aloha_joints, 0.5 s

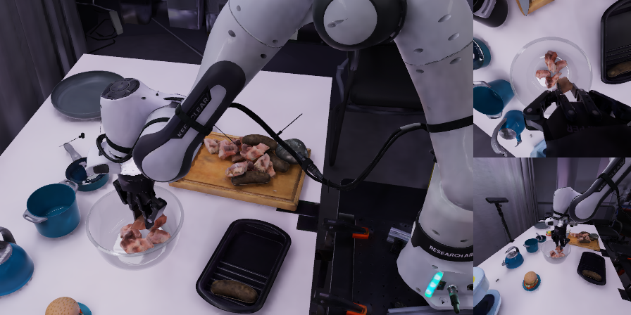R joints -11 31 11 -113 -9 144 -58, 612 3 119, 0 1 -100, -90 44 0, 32. Camera 260 712 970, 15 -74 -66, -98 -20 0
[-0.185, 0.549, 0.191, -1.972, -0.154, 2.519, -1.014, 0.36]

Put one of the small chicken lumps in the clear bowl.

[-0.138, 0.709, 0.149, -1.913, -0.199, 2.625, -0.946, 0.00]
